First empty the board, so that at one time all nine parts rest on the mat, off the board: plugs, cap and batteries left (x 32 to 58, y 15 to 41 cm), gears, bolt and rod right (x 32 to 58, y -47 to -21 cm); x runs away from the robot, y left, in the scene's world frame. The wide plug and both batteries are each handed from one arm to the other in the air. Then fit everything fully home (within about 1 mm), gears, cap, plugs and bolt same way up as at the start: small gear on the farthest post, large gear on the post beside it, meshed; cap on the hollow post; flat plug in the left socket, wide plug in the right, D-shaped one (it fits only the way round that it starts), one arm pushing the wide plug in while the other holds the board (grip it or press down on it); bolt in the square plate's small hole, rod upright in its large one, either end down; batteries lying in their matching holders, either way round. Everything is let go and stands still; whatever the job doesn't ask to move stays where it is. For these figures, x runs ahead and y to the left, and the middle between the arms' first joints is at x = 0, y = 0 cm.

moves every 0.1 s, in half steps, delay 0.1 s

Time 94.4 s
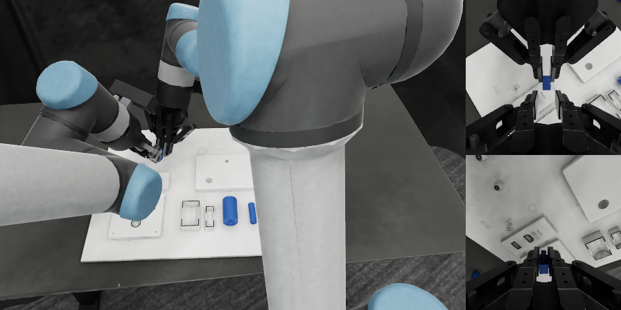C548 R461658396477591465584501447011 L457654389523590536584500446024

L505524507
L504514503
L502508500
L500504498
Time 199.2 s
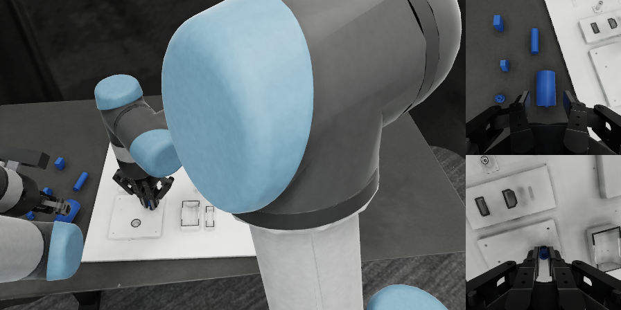C548 R455674371503600496598497478011 L408666362510591541598499478044

R502502500507500505490
R502502500
hold
R500502500
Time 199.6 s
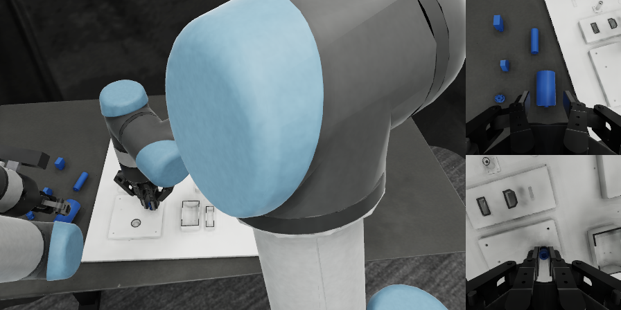C548 R455674371500600500598500478011 L408666362510591541598499478044

hold
hold
R502502500500500500515
R502502500500500500515
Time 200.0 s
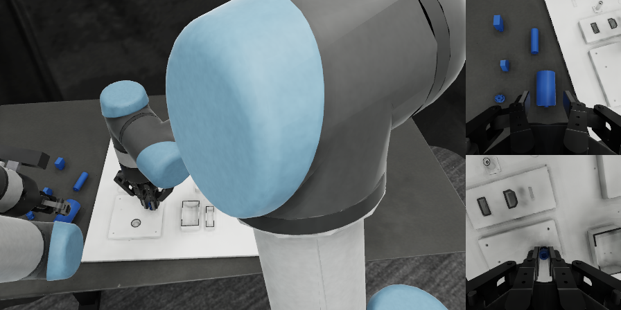C548 R455675371500600500598500478011 L408666362510591541598499478044

R502502500500500500515
R502502500500500500515
R502502500500500500513
hold
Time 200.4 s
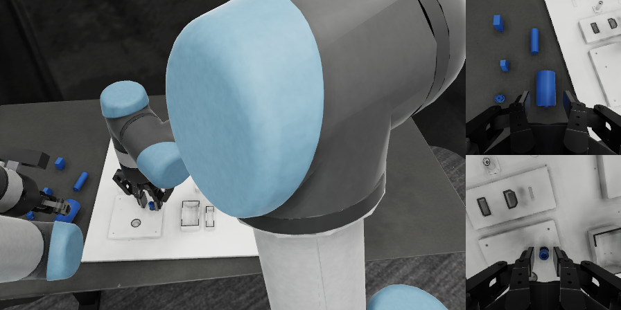C548 R455675371499600500598501478026 L408666362510591541598499478044

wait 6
R498486500
R500474500
R498462500
R498460500
R498466502
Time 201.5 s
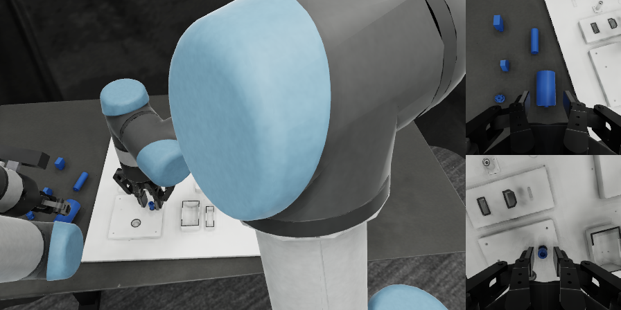C548 R456673371500600500598500478026 L408666362510591541598499478044

R498476502
R498484502
R498488502
R498492502
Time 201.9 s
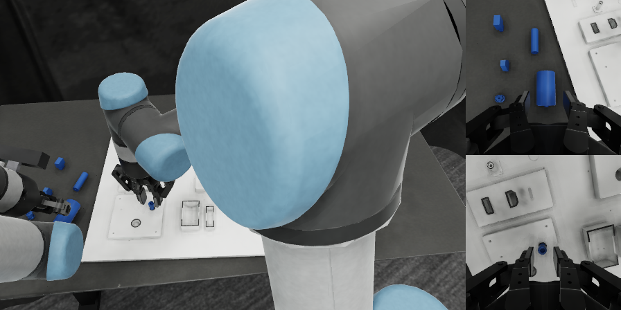C548 R456671371500600500598500478026 L408666362510591541598499478044

R498492502
R498494502
R498496502
hold
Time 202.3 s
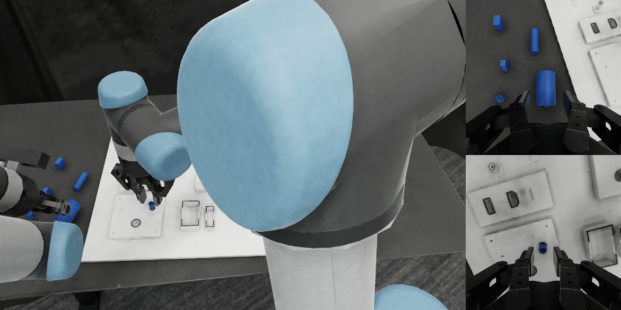C548 R455670371500600500598500478026 L408666362510591541598499478044

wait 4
R509500508
R536498528
R578494558
R632492587
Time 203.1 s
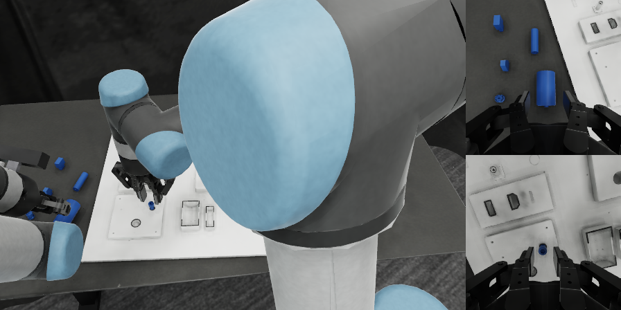C548 R456669372499600500598501478026 L408666362510591541598499478044

R686488610
R735486622
R697490596
R725490588
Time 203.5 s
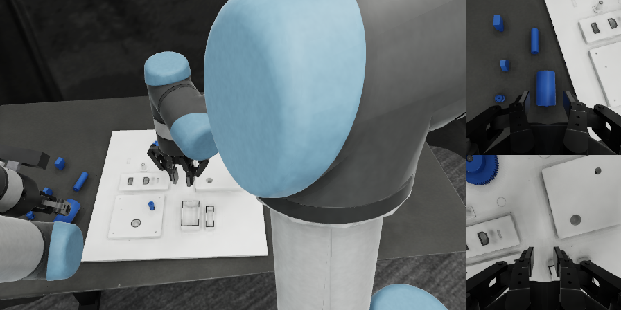C548 R476668385499600501598501478026 L408666362510591541598499478044

R749490576
R702492554
R730492544
R743494526
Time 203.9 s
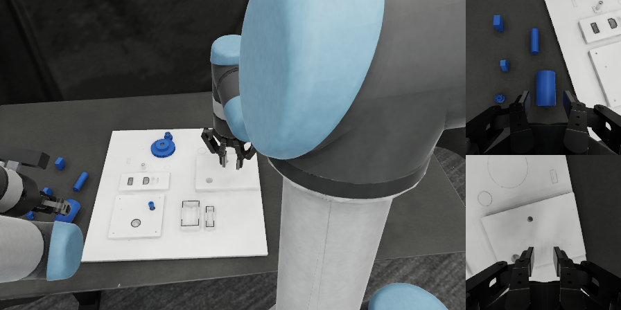C548 R503666395499600501598501478026 L408666362510591541598499478044

R762494511
R706496502
R699498488
R678498479
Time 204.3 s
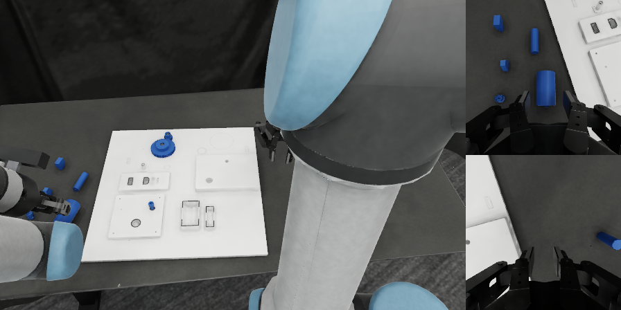C548 R531665398500600501598501478026 L408666362510591541598499478044

R658500474
R626500474
R584502480
R549502484
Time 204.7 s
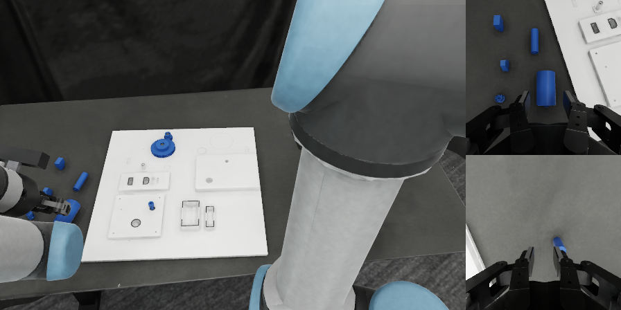C548 R550665396500600501598501478026 L408666362510591541598499478044

R526502490
R511502494
R505502495
R503504496
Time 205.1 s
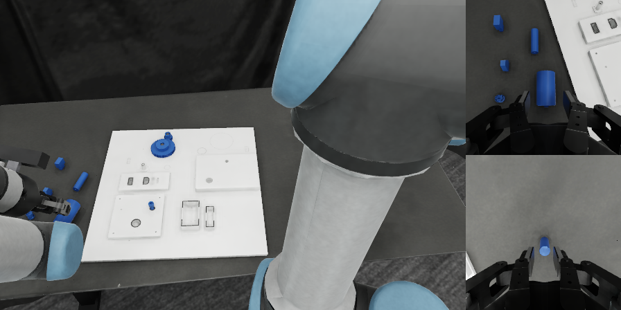C548 R554665395500600501598501478026 L408666362510591541598499478044

R501504496
hold
hold
hold
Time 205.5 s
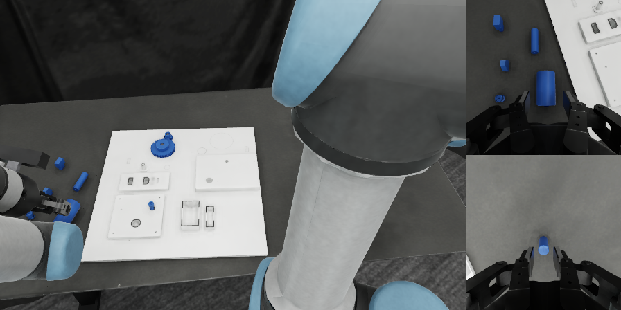C548 R555665394499600500598501478026 L408666362510591541598499478044

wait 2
R500514502
R500542502
R500556500
R500550500
R500536500
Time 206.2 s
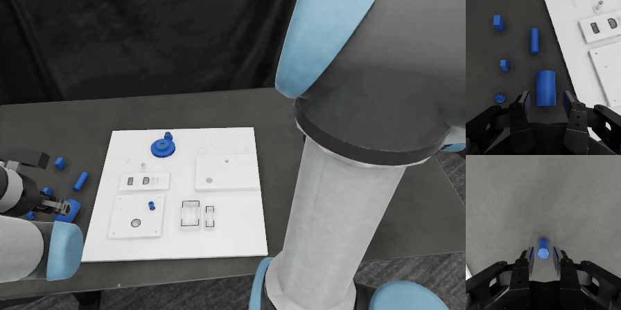C548 R555669394499600500598501478026 L408666362510591541598499478044

R500522500
R500512500
R500504500
R500500500
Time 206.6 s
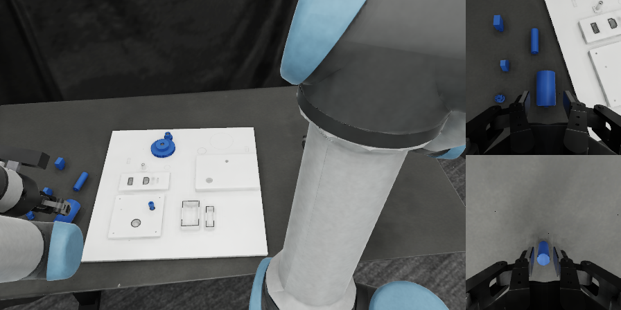C548 R555672394499600500598501478026 L408666362510591541598499478044

hold
R500496500
R500496500
R500496500
R500496500
hold
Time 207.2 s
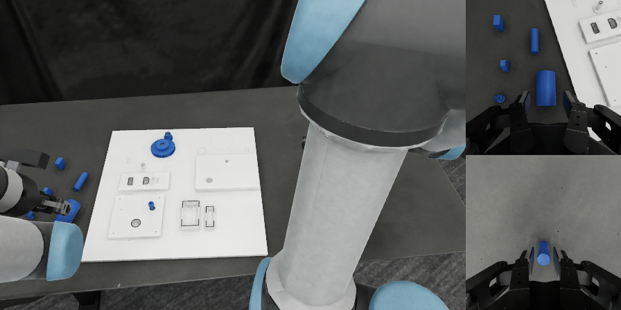C548 R555673394499600500598501478026 L408666362510591541598499478044

hold
hold
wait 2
R500500500500500498492
R500500500500500498492
